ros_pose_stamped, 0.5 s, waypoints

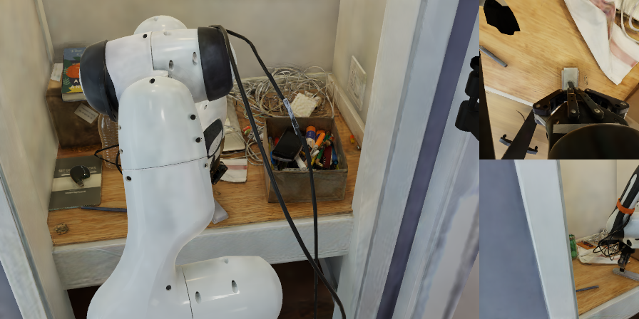R 605 -15 28, 13 8 -99, 49 -87 0, 0. Camera -445 -40 961, 78 -5 -62, -7 -100 0
pose: {position: {x: 0.6050, y: -0.0154, z: 0.0278}, orientation: {x: -0.965, y: -0.251, z: -0.071, w: 0.021}}
gripper: {position: 0.0000}

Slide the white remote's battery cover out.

pose: {position: {x: 0.6114, y: -0.0150, z: 0.0047}, orientation: {x: -0.966, y: -0.242, z: -0.082, w: 0.024}}
